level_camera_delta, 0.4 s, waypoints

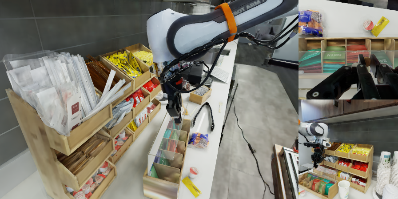R 119 345 494, 27 96 -10, -33 0 -95, 16. Camera 559, 2 48 88, 100 -5 0

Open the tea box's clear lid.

R486501502501500500485
